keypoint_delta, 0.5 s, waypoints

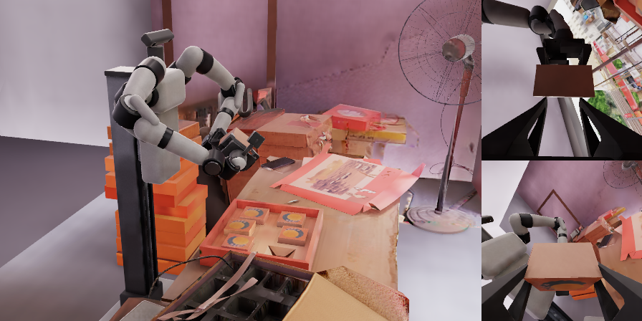R -3 540 1657, 7 -22 97, 76 65 9, 80. L -31 562 1730, 36 -31 -88, 76 64 9, 49. Camera 824, 0 34 94, 100 0 0

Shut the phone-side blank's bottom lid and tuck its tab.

R500500500504502500497497499 L499499521505505502498499500
